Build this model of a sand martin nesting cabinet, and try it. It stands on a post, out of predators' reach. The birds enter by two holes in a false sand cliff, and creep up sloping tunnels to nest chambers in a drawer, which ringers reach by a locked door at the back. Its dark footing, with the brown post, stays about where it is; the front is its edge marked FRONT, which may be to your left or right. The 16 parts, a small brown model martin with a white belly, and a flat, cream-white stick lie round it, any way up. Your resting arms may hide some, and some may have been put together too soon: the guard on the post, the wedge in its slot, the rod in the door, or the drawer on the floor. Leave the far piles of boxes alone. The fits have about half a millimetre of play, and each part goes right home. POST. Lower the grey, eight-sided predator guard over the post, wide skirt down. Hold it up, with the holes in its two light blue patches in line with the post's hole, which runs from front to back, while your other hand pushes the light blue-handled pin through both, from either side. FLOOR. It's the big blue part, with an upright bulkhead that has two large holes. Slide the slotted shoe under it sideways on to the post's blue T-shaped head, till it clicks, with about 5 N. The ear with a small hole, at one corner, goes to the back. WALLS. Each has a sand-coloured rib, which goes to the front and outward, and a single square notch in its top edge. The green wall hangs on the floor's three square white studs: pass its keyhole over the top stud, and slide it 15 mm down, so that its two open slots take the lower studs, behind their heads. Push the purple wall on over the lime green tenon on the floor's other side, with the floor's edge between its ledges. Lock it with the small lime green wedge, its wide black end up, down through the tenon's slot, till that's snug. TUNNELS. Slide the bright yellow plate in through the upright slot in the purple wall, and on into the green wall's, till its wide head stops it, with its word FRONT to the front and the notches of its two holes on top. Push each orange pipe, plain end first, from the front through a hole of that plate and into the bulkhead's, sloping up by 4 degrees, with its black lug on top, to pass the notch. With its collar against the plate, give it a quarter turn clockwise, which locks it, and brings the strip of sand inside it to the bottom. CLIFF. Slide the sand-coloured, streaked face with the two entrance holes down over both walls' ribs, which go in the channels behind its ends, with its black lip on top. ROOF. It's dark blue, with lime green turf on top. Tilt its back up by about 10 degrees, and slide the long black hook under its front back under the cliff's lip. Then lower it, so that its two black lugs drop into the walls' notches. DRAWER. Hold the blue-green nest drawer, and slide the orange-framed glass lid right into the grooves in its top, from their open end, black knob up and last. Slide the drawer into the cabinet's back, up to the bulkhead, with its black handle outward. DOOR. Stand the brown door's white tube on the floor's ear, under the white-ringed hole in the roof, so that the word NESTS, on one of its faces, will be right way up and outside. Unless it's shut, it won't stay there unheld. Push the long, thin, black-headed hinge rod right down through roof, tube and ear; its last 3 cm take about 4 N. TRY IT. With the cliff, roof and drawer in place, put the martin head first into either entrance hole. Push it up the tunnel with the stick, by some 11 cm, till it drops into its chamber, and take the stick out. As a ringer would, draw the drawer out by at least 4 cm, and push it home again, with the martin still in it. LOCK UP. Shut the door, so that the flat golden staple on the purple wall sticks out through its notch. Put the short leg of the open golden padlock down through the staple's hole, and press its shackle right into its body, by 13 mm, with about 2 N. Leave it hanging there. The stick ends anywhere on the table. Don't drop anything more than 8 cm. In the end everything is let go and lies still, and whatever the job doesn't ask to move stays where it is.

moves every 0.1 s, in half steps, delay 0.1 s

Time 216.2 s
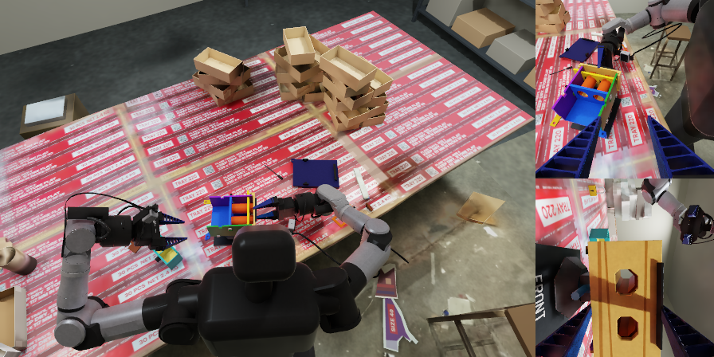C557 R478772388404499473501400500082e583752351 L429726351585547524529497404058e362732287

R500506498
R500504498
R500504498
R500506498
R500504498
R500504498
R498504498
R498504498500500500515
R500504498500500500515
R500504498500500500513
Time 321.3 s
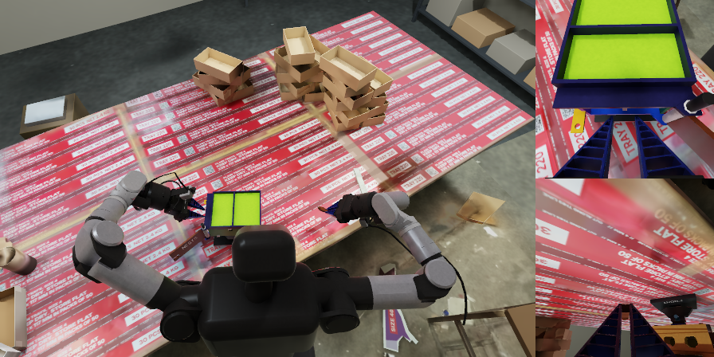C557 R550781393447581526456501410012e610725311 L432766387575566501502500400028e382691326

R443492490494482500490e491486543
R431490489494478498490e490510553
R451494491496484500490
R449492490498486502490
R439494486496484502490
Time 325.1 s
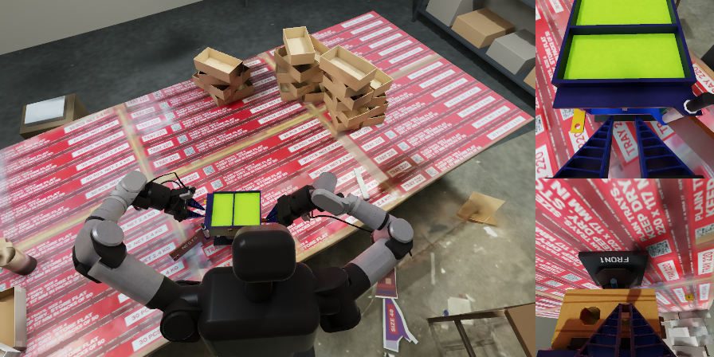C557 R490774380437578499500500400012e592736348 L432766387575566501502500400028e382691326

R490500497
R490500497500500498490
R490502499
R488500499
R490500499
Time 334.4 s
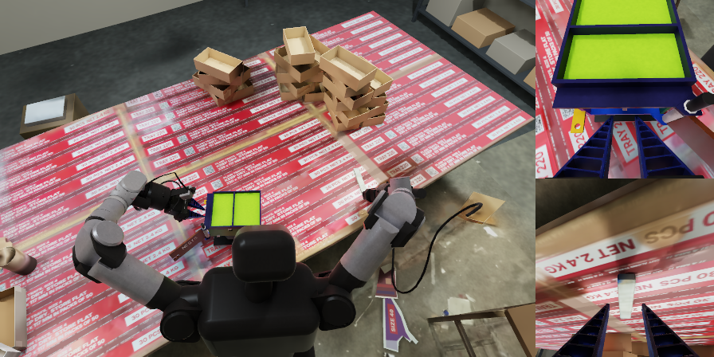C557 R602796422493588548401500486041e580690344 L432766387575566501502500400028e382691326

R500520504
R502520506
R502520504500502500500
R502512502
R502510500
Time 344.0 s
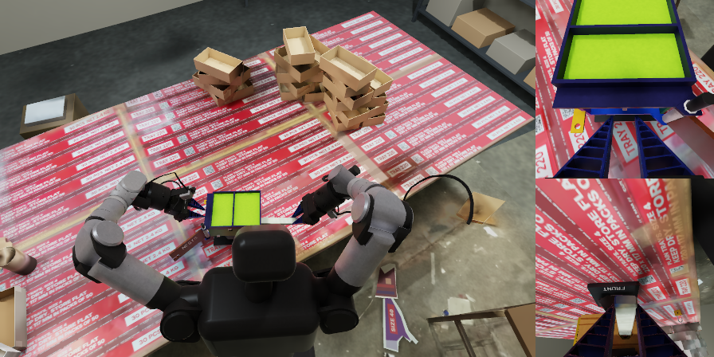C557 R516775380446584495502495400026e564674336 L432766387575566501502500400028e382691326

R490502499
R490502499
R490500499
R490500499
R488500499e506502500
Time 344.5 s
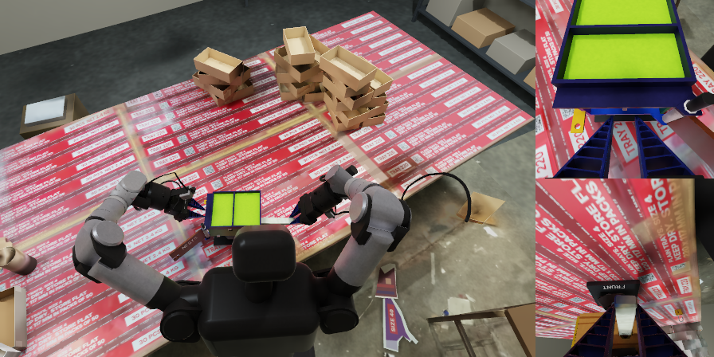C557 R514775380446584494502495400026e563673337 L432766387575566501502500400028e382691326

R490500499e508504501
R490500499
R490502499
R490502499
R492500499
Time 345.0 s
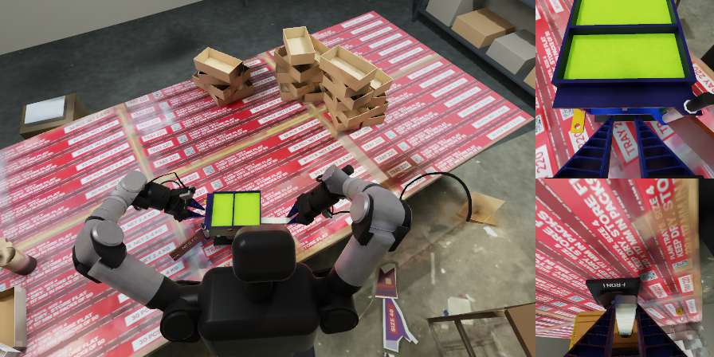C557 R511775380446584495502495400026e564674337 L432766387575566501502500400028e382691326

R490500499
R488500499
R488500499
R492502499
R492502499
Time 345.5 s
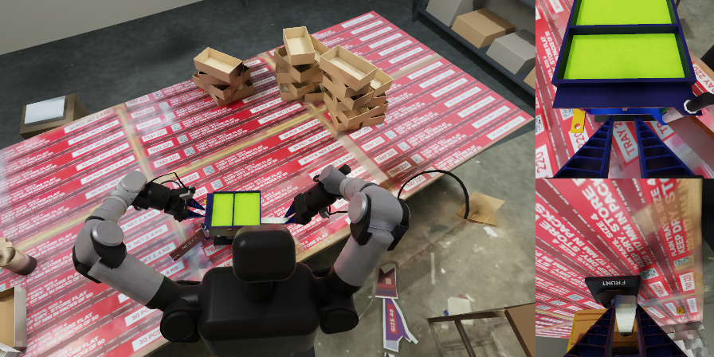C557 R509775380446584495502495400026e563673337 L432766387575566501502500400028e382691326

R490502499
R488500499
R490500497e506504500
R490500499e508504501
R488500499
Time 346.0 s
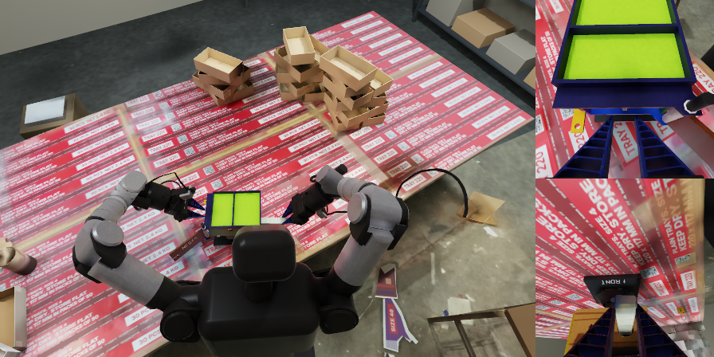C557 R506774380446584494502495400026e562673337 L432766387575566501502500400028e382691326

R490502499
R492502499
R490502499
R490500499
R488500499
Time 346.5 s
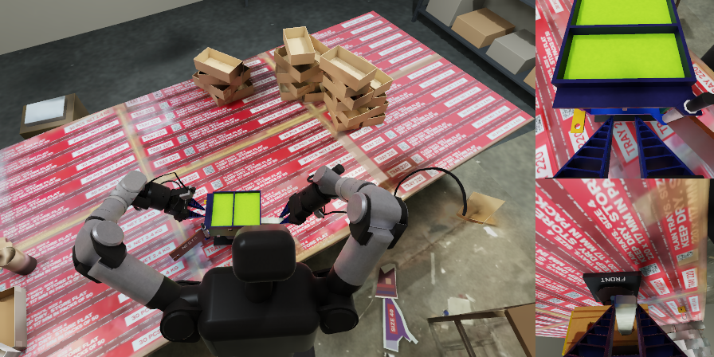C557 R504774380446584495502495400026e562674338 L432766387575566501502500400028e382691326

R490500499
R490502499
R490502499
R490502499
R492500499
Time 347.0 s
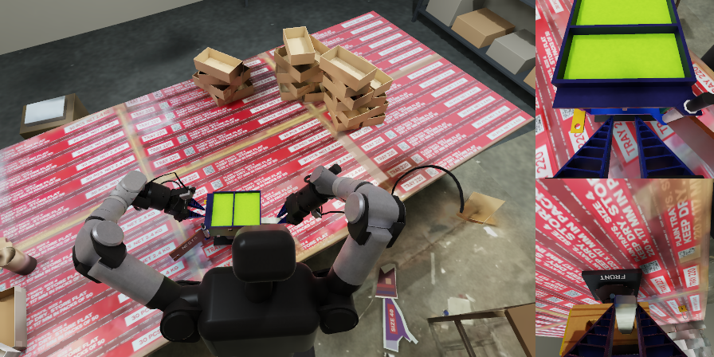C557 R501774380446584495502495400026e561673338 L432766387575566501502500400028e382691326

R490500499e506504502
R488500499e506504502
R488500499
R492502499
R490502499
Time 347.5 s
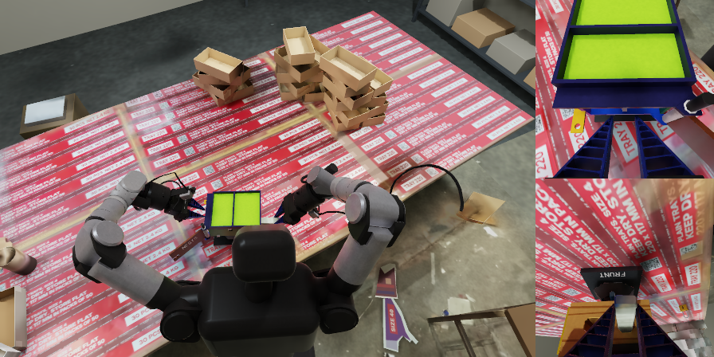C557 R499774380446584495502495400026e561674339 L432766387575566501502500400028e382691326

R488500499
R488500499
R492502499
R492502499
R490502499
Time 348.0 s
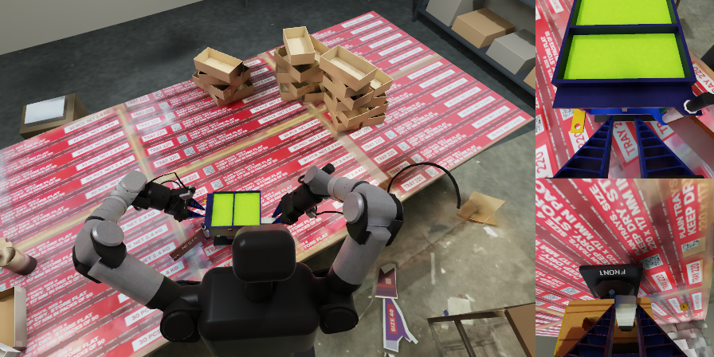C557 R496774380446584495502495400026e559674339 L432766387575566501502500400028e382691326

R488500499
R490500499
R490502499e506504504
R490502501e506504504
R488500499
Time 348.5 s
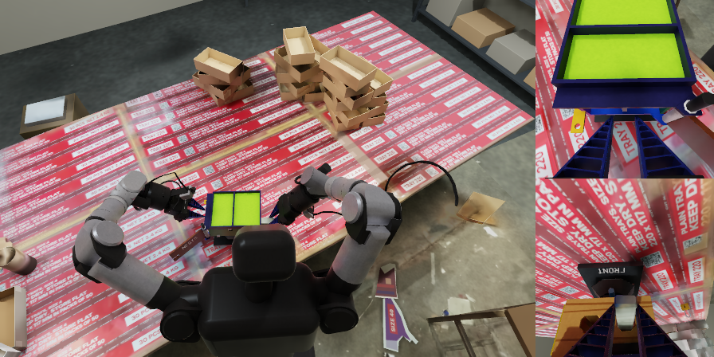C557 R494774380447584494502495400026e559674340 L432766387575566501502500400028e382691326

R492500501
R492500501
R490500501
R488500501
R490500501
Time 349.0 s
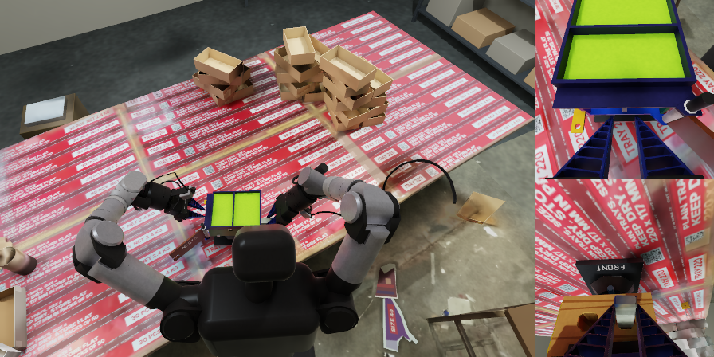C557 R492774380446584494503495400026e558674340 L432766387575566501502500400028e382691326

R490500501
R490500501
R490500501
R492502501
R494502502
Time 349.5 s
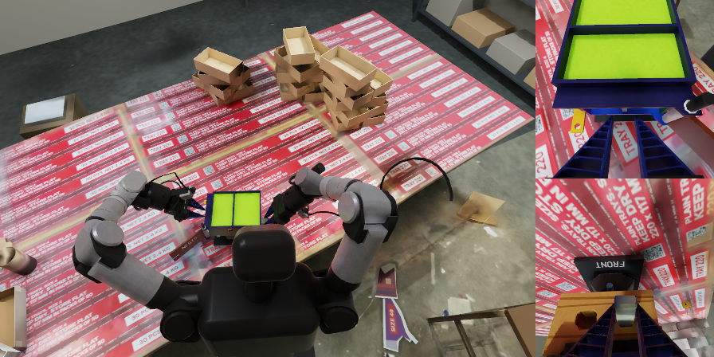C557 R489774380446584494503495400026e557674341 L432766387575566501502500400028e382691326

Re508504503
Re508504503
hold
hold
hold
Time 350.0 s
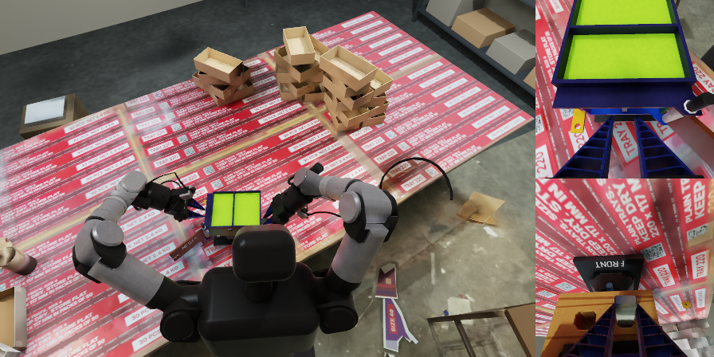C557 R489774380446584494502495400026e558674341 L432766387575566501502500400028e382691326

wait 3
R524502500
R548502499
R558502500
R558502498
R558502498
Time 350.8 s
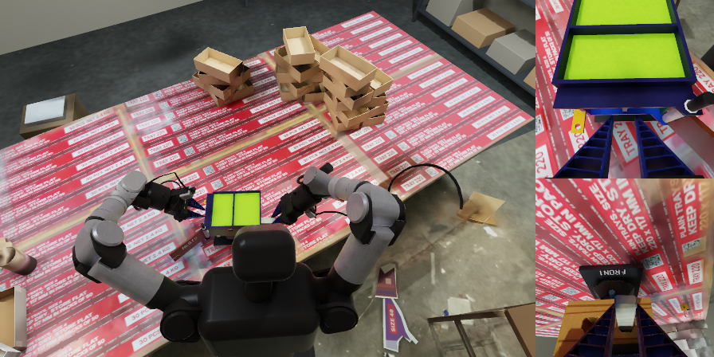C557 R498774380446584494502495400026e562675340 L432766387575566501502500400028e382691326

R556502498e511496487
R556502500e503494488
R558504502
R556502500 L512510501
R558502500 L522522502500502498500
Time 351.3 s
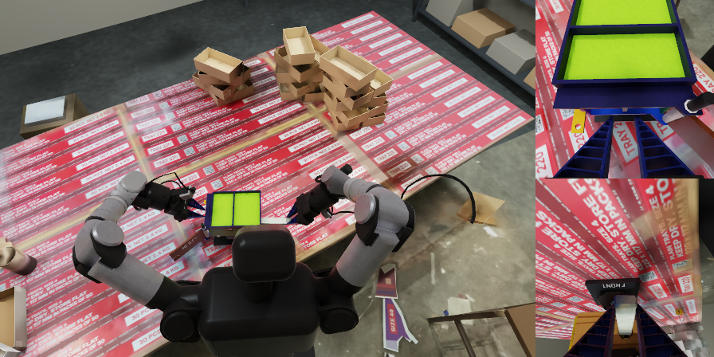C557 R513775380446584494502495400026e567675337 L432766387575566501502500400028e382691326

R558514506e500504506 L524522498
R557526512e491506517 L520520497
R551546518498502494490 L516514499
R539556523498502494490 L510510499
R531556522500500494490 L508506499
